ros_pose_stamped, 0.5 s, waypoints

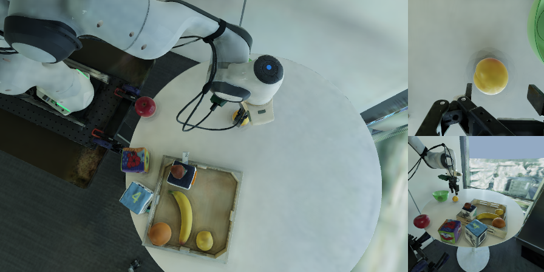R 629 156 81, -2 2 -100, 16 99 1, 77. Camera 610 -154 977, -8 19 -98, 92 40 0
pose: {position: {x: 0.6290, y: 0.1562, z: 0.0813}, orientation: {x: -0.081, y: -0.997, z: -0.007, w: 0.010}}
gripper: {position: 0.0766}

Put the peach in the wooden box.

pose: {position: {x: 0.6277, y: 0.1502, z: 0.0273}, orientation: {x: -0.083, y: -0.997, z: 0.001, w: 0.002}}
gripper: {position: 0.0762}
